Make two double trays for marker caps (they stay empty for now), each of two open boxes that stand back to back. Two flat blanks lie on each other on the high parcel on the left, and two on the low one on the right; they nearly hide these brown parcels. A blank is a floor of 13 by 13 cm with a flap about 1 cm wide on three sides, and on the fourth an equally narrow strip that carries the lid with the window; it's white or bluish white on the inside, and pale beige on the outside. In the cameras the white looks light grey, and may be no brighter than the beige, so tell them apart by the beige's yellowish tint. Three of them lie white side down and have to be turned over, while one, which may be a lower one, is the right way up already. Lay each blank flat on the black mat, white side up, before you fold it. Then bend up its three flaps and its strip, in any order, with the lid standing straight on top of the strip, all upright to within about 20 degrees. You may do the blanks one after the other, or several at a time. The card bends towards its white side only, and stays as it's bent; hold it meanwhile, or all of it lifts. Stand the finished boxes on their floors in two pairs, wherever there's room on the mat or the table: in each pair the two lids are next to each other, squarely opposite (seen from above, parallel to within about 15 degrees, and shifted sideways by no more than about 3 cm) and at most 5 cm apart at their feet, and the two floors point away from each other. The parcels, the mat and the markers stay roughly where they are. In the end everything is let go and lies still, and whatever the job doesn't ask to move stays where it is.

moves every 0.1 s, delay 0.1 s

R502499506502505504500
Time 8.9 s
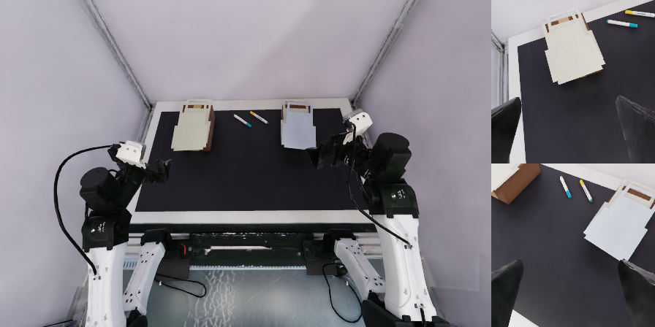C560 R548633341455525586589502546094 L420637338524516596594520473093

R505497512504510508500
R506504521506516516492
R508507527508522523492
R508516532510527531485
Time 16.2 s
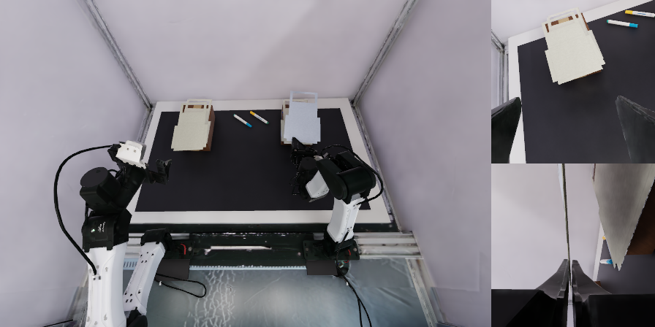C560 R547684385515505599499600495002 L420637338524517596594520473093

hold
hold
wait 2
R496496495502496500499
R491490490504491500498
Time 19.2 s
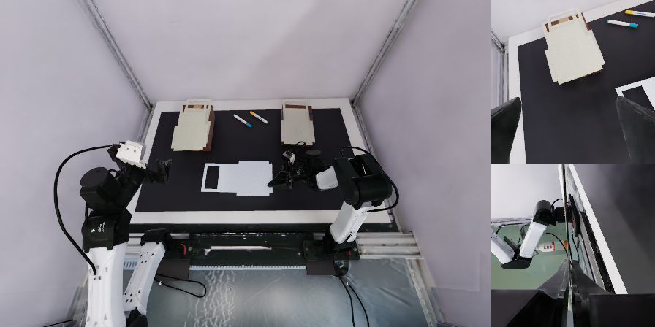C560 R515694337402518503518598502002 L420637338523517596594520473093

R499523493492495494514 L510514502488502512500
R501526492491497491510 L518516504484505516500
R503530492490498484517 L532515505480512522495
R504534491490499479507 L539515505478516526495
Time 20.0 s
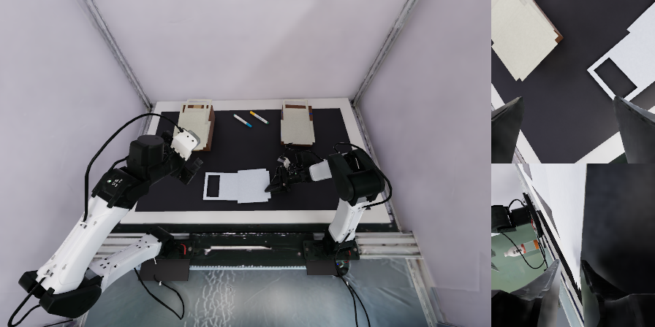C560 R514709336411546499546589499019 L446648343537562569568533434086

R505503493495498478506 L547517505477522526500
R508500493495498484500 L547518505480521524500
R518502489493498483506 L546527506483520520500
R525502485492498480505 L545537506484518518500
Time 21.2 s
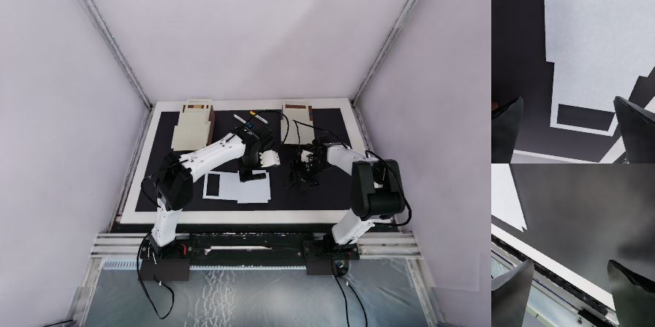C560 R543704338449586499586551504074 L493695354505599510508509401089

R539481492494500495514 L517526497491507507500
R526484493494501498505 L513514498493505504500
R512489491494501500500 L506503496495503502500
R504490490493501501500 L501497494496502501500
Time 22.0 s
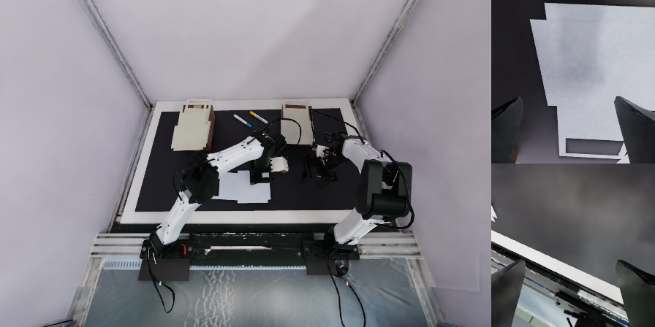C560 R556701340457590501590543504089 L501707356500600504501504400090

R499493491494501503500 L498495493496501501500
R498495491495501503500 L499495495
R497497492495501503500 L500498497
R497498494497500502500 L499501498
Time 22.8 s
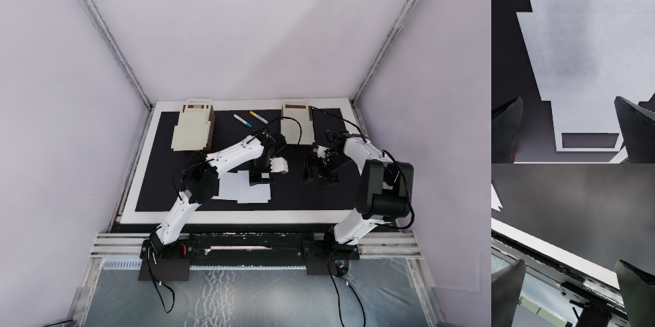C560 R556698337455589496589545501089 L500705354499600500499500400090

hold
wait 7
L501502503501500500500
L501505505502501499500
L500510507
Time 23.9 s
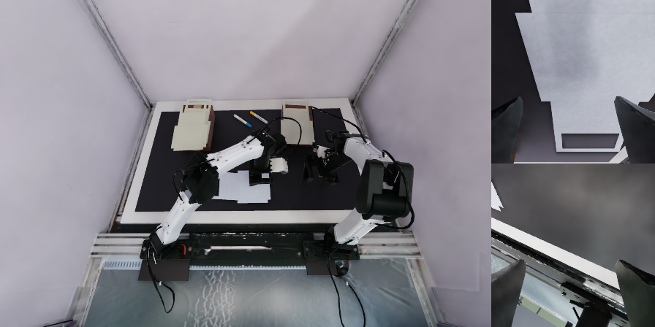C560 R556698337455589496589545501089 L500706354498600500499499400090

L499514510
L496519507
L494521505
L493519503499499502500
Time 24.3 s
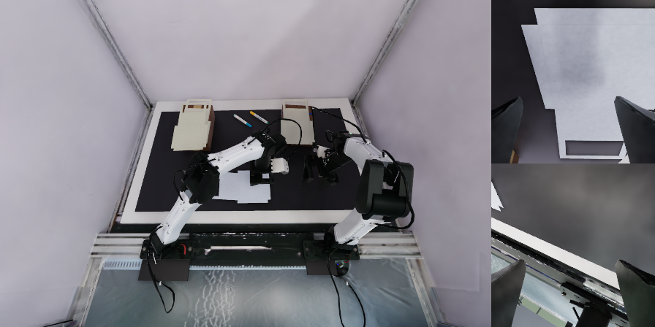C560 R556698337455589496589545501089 L501708355500600501498501400090

L494514504
L495511504
L495510504
L495512504
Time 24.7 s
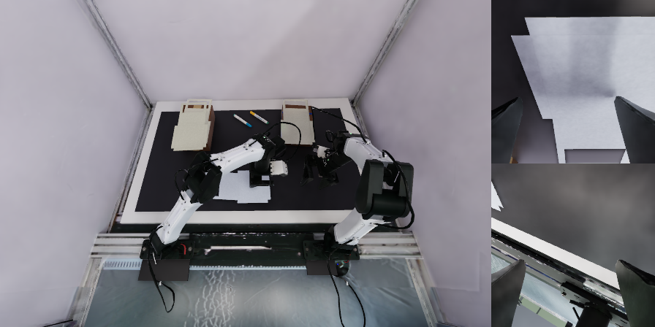C560 R556698337455589496589545501089 L501712355499600500498500400090

L493514503
L493516503
L493513503499499502500
L494513503
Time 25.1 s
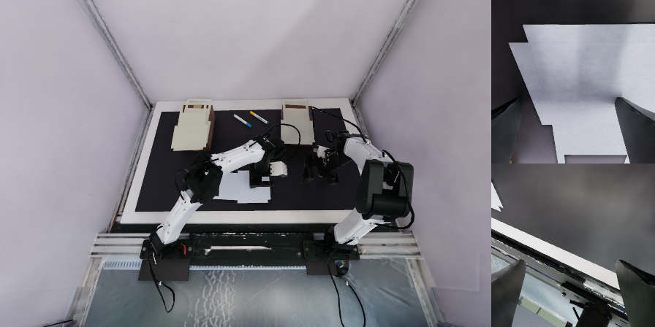C560 R556698337455589496589545501089 L501714355499600500498500400090

L494515503
L494518503
L494519503
L494518503
L494518504
L494518503
L494518503
L494518504
L494518503
L494518503
L494518503
L492519499497498503500
L489520495495498503500
L489521493491498503500
L488521491487498503500
L490520494489498503487
L492518498493499503487
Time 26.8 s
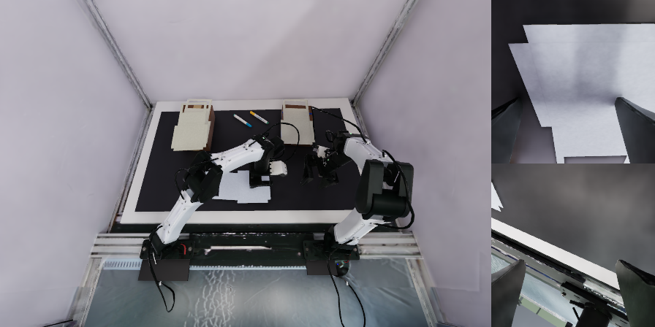C560 R556698337455589496589545501089 L501715355500600497499497400088

L492518499496499503485
L493518500498499503493
L494518503501499502490
L494518506503498502493
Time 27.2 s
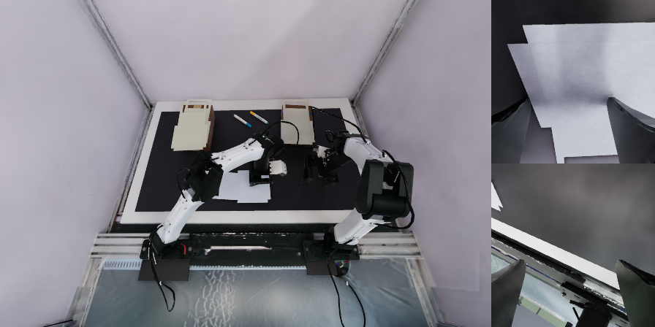C560 R556698337455589496589545501089 L501715356500600495499495400073

L494516506508498502490
L494514507513498502492
L492514500511499503493
L488515493506499506500
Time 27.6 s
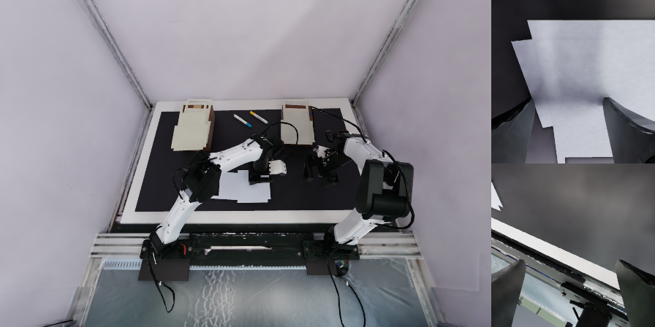C560 R556698337455589496589545501089 L500714356502600501499501400064

L487517493497499506512
L486518494489499506512
L488521498486498505510
L493524499485498504500
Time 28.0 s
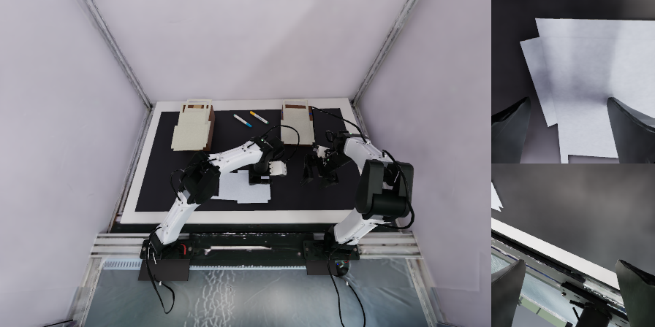C560 R556698337455589496589545501089 L500714357500600505498505400073

L494529500491498503494
L496533502498498502494
L496535500503498502490
L495538499507498503494
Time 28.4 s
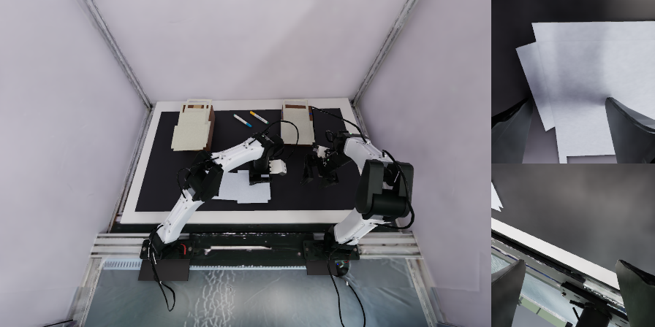C560 R556698337455589496589545501089 L500715357499600496499496400069

L494537497508498504490
L493536497507498504494
L491537496505497505495
L489535494503498506500
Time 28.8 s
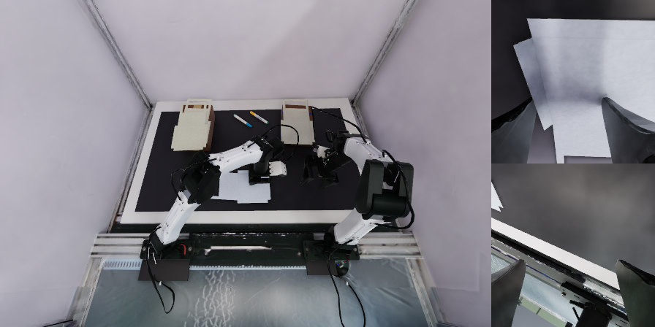C560 R556698337455589496589545501089 L500714356501600504499504400061

L487532490501498506500
L487532491500498506500
L487533492499498506500
L487533492497497506500
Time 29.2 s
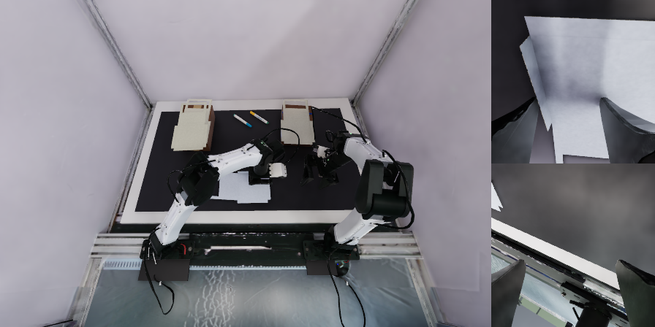C560 R556698337455589496589545501089 L500713355501600508498508400058

L487533492496497506500
L487533492496497506500
L487533492496497506500
L488533492496497506500
L487533492496497506500
L488516492493498505509
L488499493490499505509
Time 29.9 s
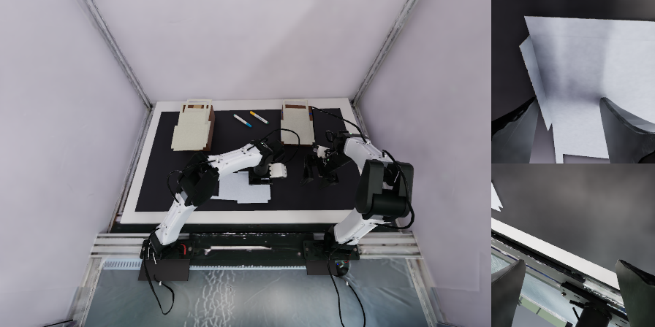C560 R556698337455589496589545501089 L500713355501600509498509400059

L487494492488499505507
L488491490487499505500
L489481494489499503513
L492472499491499502513
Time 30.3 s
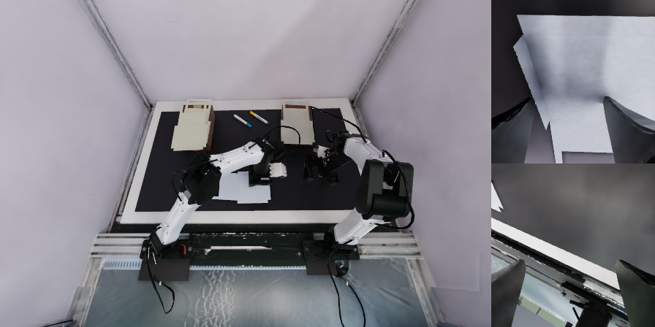C560 R556698337455589496589545501089 L500713354498600502498502400068

L497475500495498499510
L499481498498497499500
L498489481498497499505
L501488468499496498500
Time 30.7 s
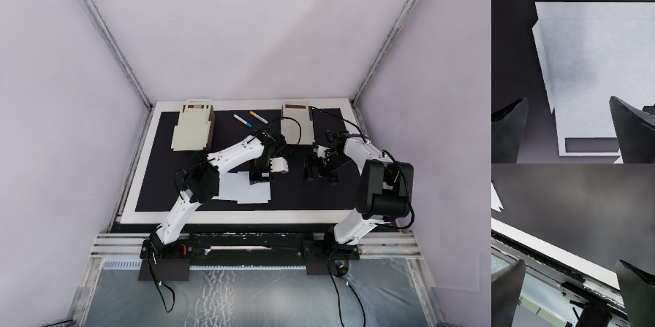C560 R556698337455589496589545501089 L501707355499600499499499400080

L501491456499496497509
L507487451501497495506
L511485458502498492500
L509491468503498492500
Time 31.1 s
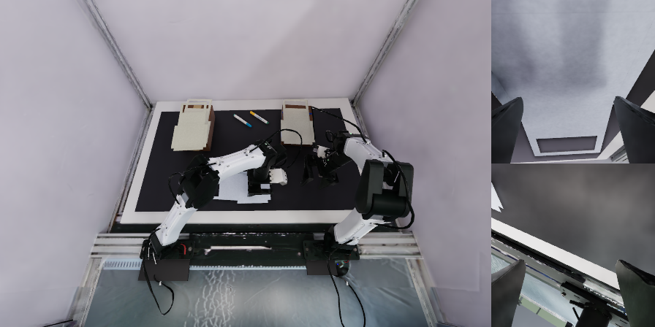C560 R556698337455589496589545501089 L498710342494600495499495400088

L505500475502498494500
L501501485502497495500
L501503492501497496500
L501502497501498496500
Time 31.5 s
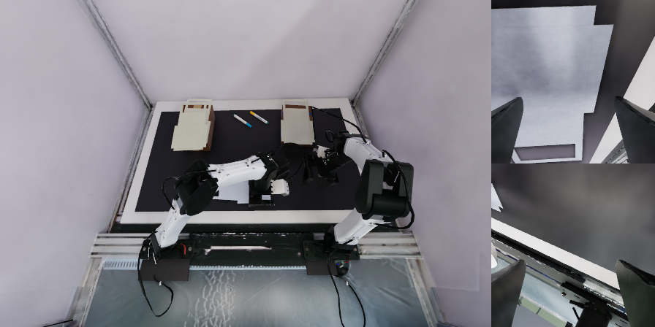C560 R556698337455589496589545501089 L499712333495600494498494400089

L501499498501498496500
L499499498501498497500
L498498498501498497500
L498500498501498498500
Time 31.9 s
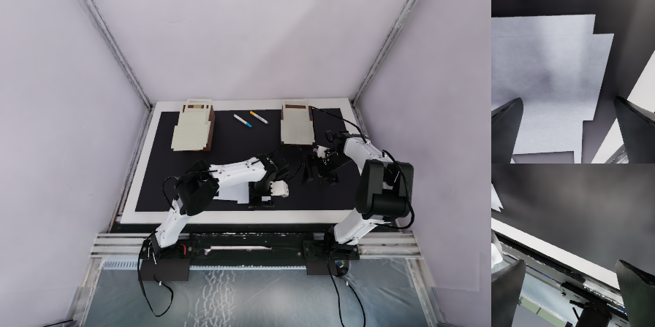C560 R556698337455589496589545501089 L499714333496600495498495400089

L497503496499498498500
L497506495
L496508493497498500500
L496508492497499500500
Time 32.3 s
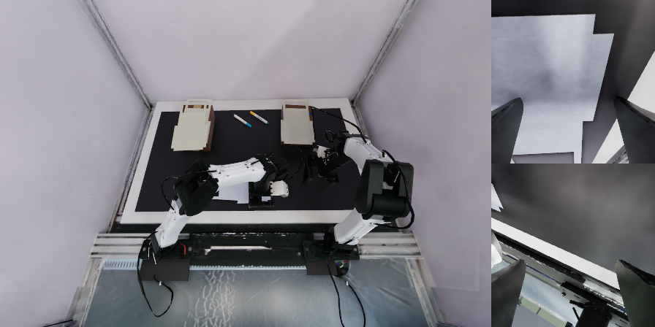C560 R556698337455589496589545501089 L499714333497600495498495400089

L495511492496498500500
L495514492495498501500
L494517492494498501500
L495517491494498501500
L495517491494498501500
L495517491494498501500
L495516491494499501500
L495516491494498501500
L495516491494498501500
L495517491494498501500
L495517491494498501500
L495517496496498501488
L496518501499498500488
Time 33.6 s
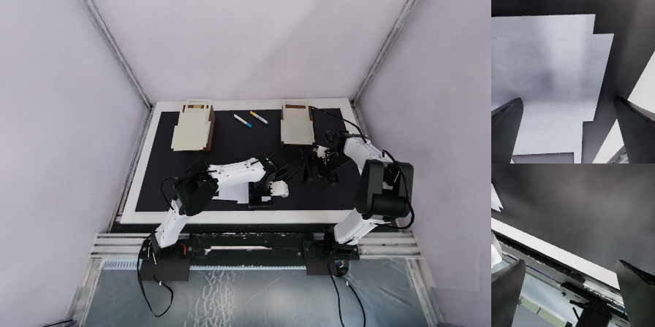C560 R556698337455589496589545501089 L499714333497600495498495400087

L495518501502498501491
L495518498505499501500
L494517496502499502494
L493515496498499501494
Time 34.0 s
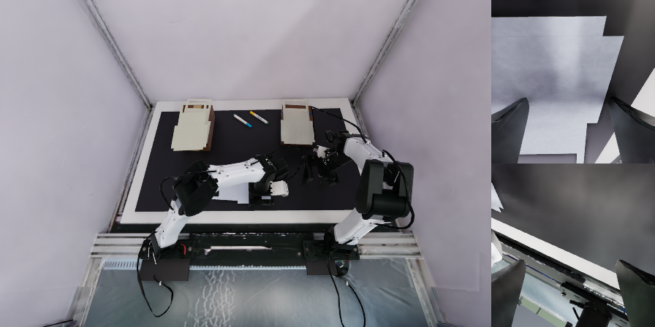C560 R556698337455589496589545501089 L499715334498600498498498400077

L492514492493499502491
L491513489490499502494
L491511488485499502490
L492510488481499502491
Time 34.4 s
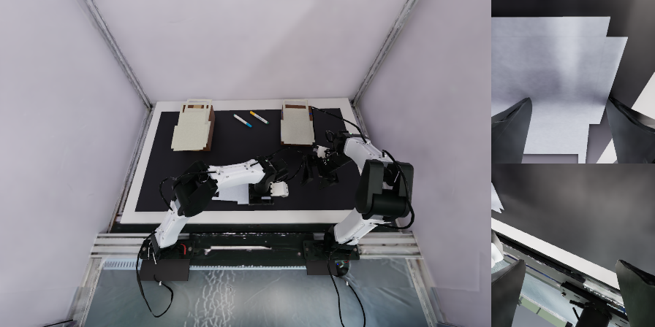C560 R556698337455589496589545501089 L499715334498600500498500400069

L496511495483499500494
L497512502488498500500
L498515502498498500512
L499517501505498500513
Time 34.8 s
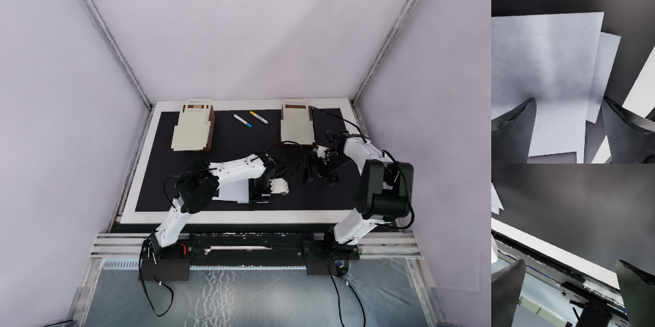C560 R556698337455589496589545501089 L499714333498599489499489401063

L496519497508499501510
L494522496509499501500
L491525493501499502494
L489527488493499504494
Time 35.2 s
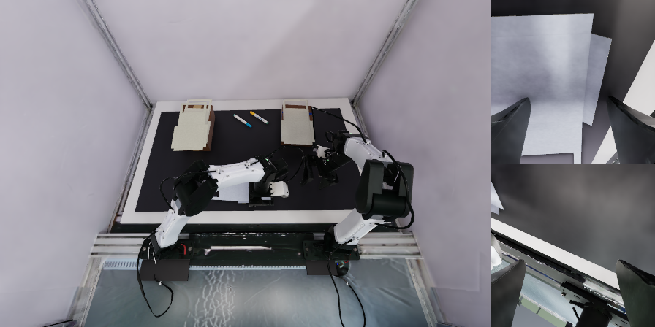C560 R556698337455589496589545501089 L499714332498600495498495400073

L489526488490499504495
L488528486486499504494
L488530485482499504494
L489529488480499504491
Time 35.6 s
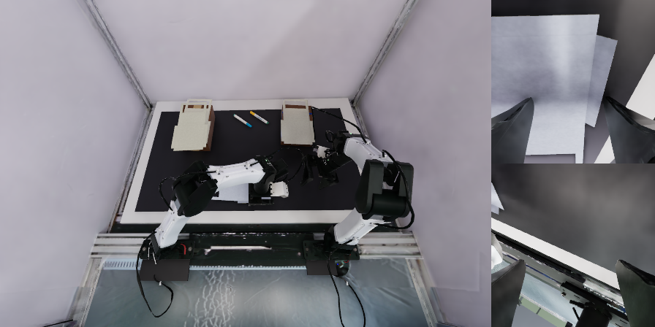C560 R556698337455589496589545501089 L499715333498600497498497400065

L490529489479499503494
L491530489482499503495
L492530491485499502500
L493529493488500502500
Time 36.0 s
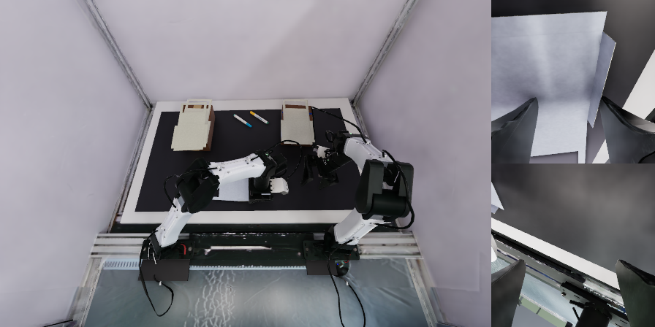C560 R556698337455589496589545501089 L499714334498599489498489401058

L494528494489500502500
L495528496491499502500
L495528496492499502500
L495528496492499502500
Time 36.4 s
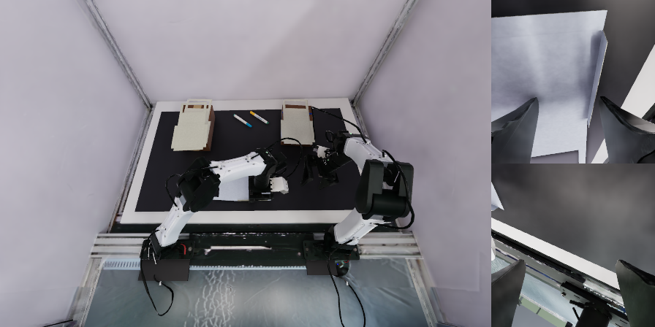C560 R556698337455589496589545501089 L499714334498599486499486401057

L495528496493499501500
L495528496493500501500
L495529496493500501500
L495529496493500501500
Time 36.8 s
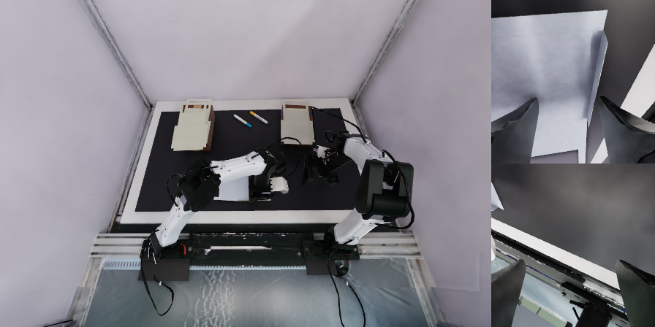C560 R556698337455589496589545501089 L499714334497599485499485401057

L495528496493500501500
L495528496493500501500
L497514500502499500510
L499499504510498499510
L496495502511498500508
L493491503511499501500
L493481503510498501513
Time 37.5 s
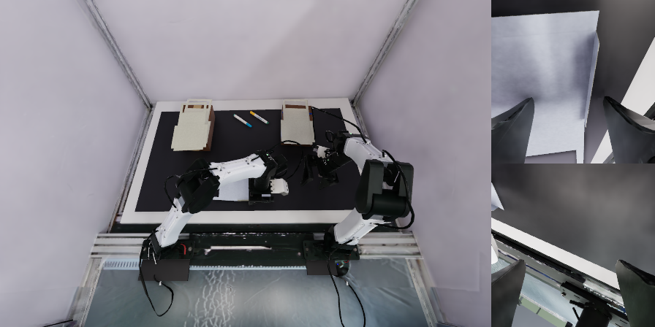C560 R556698337455589496589545501089 L499714333497599489498489401066

L493471502509498501512
L494468502507495499508
L494467502506492498500
R501501501499501500500 L488467502505483498500
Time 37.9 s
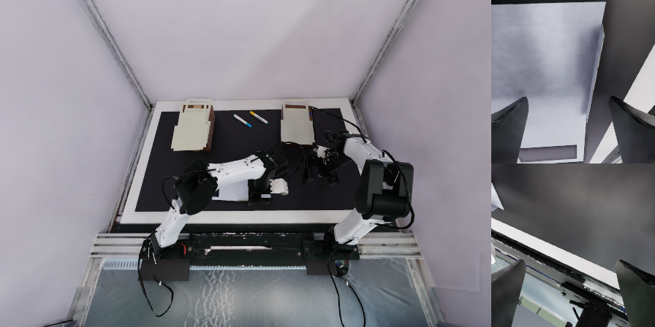C560 R556698337455589496589545501089 L498712334496600494499494400078

R501501502499502499500 L481468503505475498500
R496502504499504496500 L468470504505464498490
R490503506500507493500 L455474506504456498490
R475504508500509487500 L446479508503450499486
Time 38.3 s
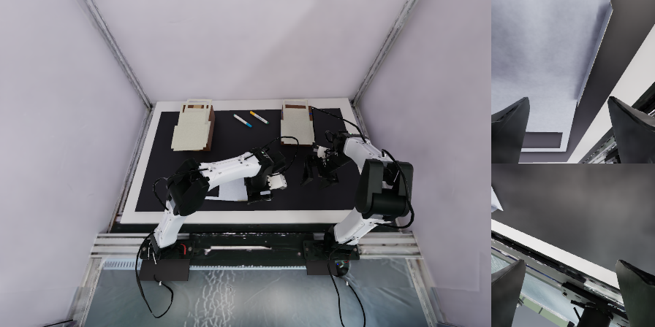C560 R556699338456590496590544498089 L494706333498600495519496402072

R462504508500510483500 L446483509504448499492
R447502508502510478500 L449487508504449499488
R440501509504510475500 L450488506504449499492
R437499510505509474500 L450489507505450500488
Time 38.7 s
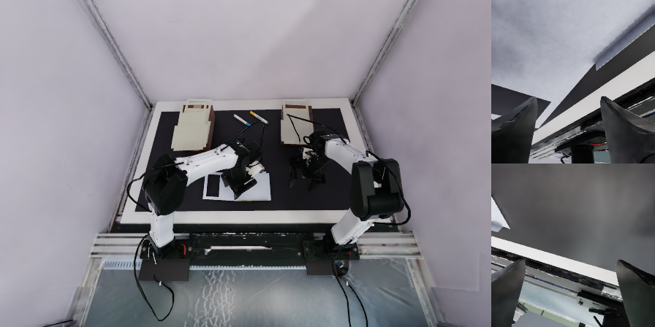C560 R545702337468594493595532496089 L478703335498600494558496418060

R436497514506509474500 L450489507505450500493
R438502517506508477500 L449490508505451500488
R442506513504506479500 L449491508505451500492
R455511510503505484500 L455496509506457499490
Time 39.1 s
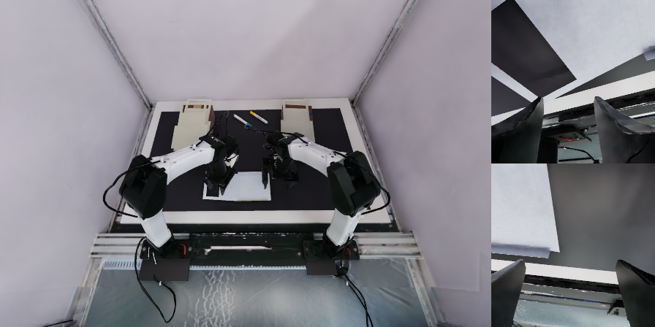C560 R519704339492600496600508498089 L459701337500600495591498459044

R465513511504503489500 L460501509506463499495
R482513509504502493500 L473511508506474499495
R493512508503502496500 L482518508506483500500
R498506508503502498500 L490524506505490500500
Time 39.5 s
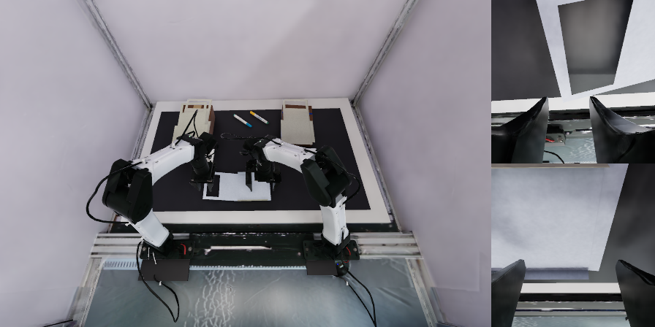C560 R507711339503600495600497499089 L447703338502600497600498492036

R499503508504501499500 L494526505505495500500
R499503507504501499500 L494525503503496501500
R500505507503501499500 L494523501502497502500
R504509505502501497500 L494518500501497502500
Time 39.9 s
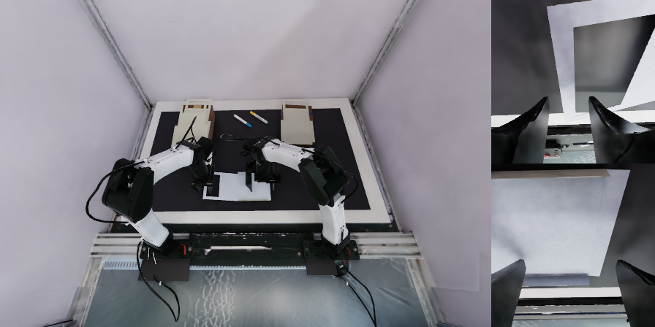C560 R507712340503600496600497498089 L446709338503600499600497496036

R508513502502501494500 L493513499501497502500
R511515501501501493500 L493511499501497502500
R513515501501501492500 L493511499501497502500
R511513502502500493500 L492512498500497503500
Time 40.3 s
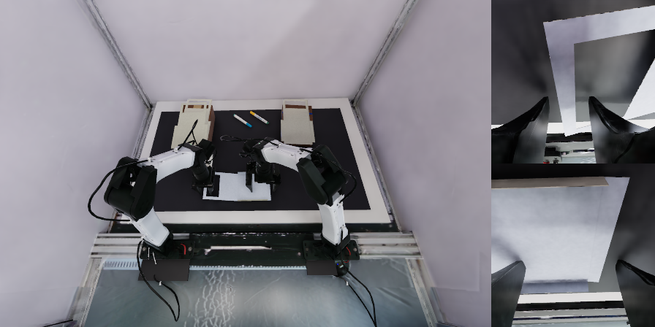C560 R507714340504600495600495498089 L446712338503600499600497496036

R511513502502500493500 L491512497499497504500
R511512502502500493500 L491511497499497504500
R511512502502501493500 L491511497500497504500
R511512502502500493500 L491508497500497503500
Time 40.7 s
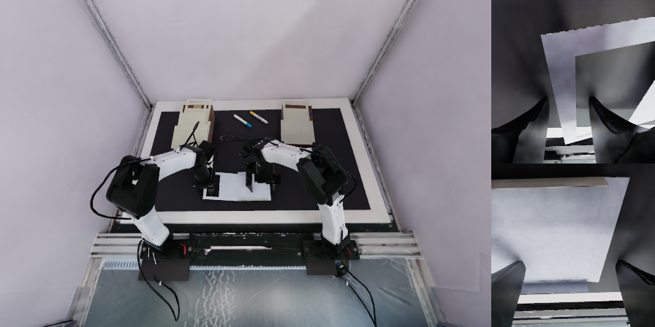C560 R507714340504600495600495498089 L446714338503600498600497496036

R511512502502501493500 L492507498500497503500
R511512502502500493500 L492506498500497503500
R511512502502500493500 L492506498500497503500
R511513502502501493500 L492506498500497503500
R511512502502501493500 L492506498500497503500
R511512502502500493500 L492506498500497503500
R511512502502500493500 L492506497500498503500
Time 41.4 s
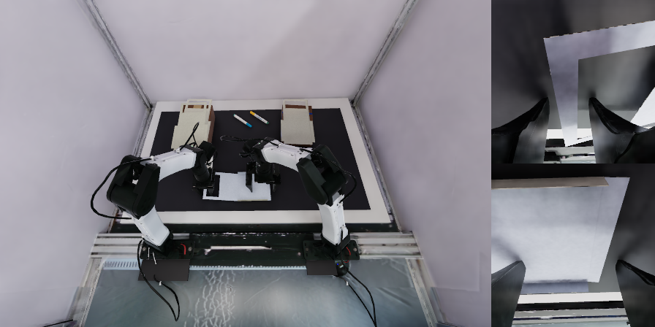C560 R507714340504600495600495498089 L446715338502600498600497497036

R511512502502501493500 L492506497500499503500
R511512502502501493500 L492506497500499503500
R507515503502499495492 L492506497500499503500
R503517504502498498492 L492506497500499503500
R502516504502498501494 L492506497500499503500
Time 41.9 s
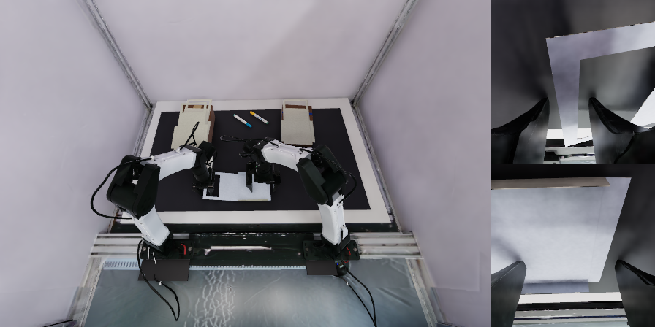C560 R507714340504600495600496498085 L446715338502600498600497498036

R503515504502499504500 L492506497500499503500
R504514503502499502495 L492506497500499503500
R505513502502500499495 L492506497500499503500
R506513502501499496491 L492506497500499503500
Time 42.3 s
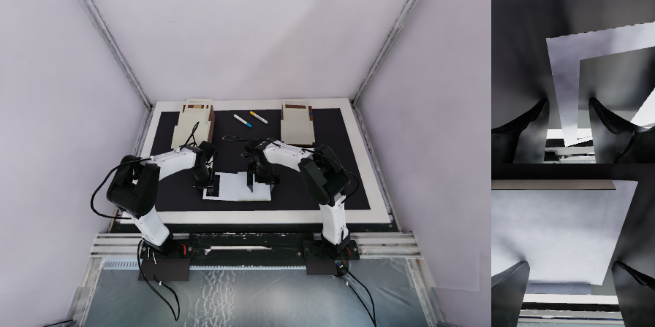C560 R507715340499600495600501498079 L446715338502600498600497498036

R507513502501499495493 L492506497500499503500
R510512501501500492490 L492506497500499503500
R514511501501500489494 L492506497500499503500
R515510501501500485490 L492506497500499503500
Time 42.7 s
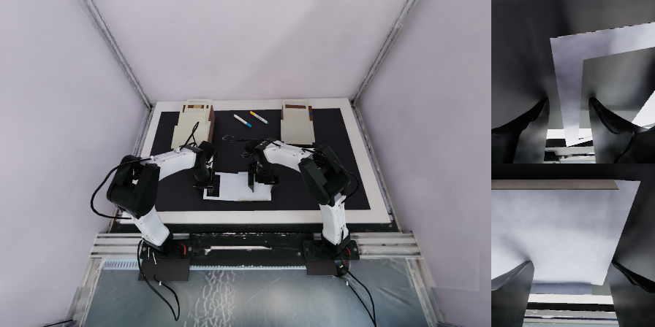C560 R507715340499600495600501498072 L446715338502600498600497498036

R515508501501500480492 L492506497500499503500
R508509505503499482493 L492506497500499503500
R500510506504499487500 L492506497500499503500
R501512507504498496512 L492506497500499503500
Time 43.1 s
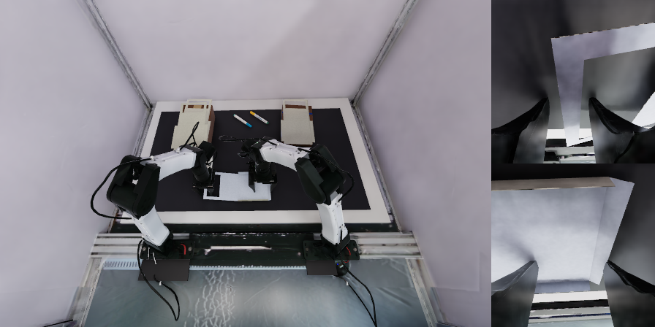C560 R507714340508600494600492499063 L446715338502600498600497498036

R502514508504499503512 L492506497500499503500
R506517505503499505510 L492506497500499503500
R507519503503500507500 L492506497500499503500
R512522501502500499495 L492506497500499503500
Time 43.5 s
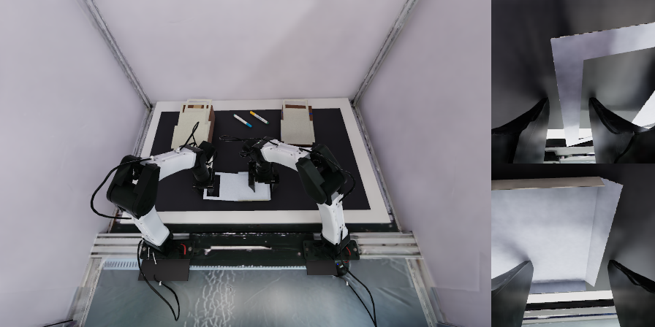C560 R509714340506600495600494499073 L446715338502600498600497498036

R517523498501500491495 L492506497500499503500
R517523498500500488495 L492506497500499503500
R520524498500500483493 L492506497500499503500
R520525498500500478494 L492506497500499503500
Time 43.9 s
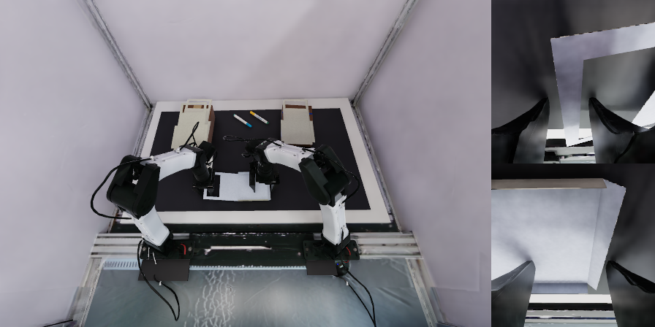C560 R508715340501600495600499498069 L446715338502600498600497498036

R517525500501500477491 L492506497500499503500
R516524501502499477494 L492506497500499503500
R516525501503499479500 L492506497500499503500
R514525502503499482500 L492506497500499503500
